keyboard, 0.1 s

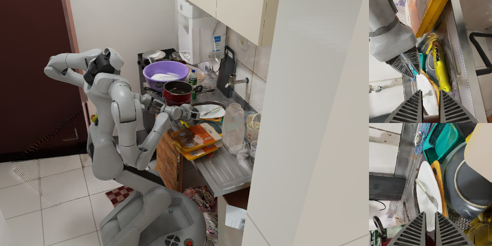R 72 1148 1782, 44 50 75, -20 86 -46, 15. L -110 1121 1772, 89 44 10, -44 90 -1, 28. Camera 1234, 0 56 83, 100 0 0

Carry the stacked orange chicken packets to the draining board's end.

R> a4 r9 s12 i1 z6
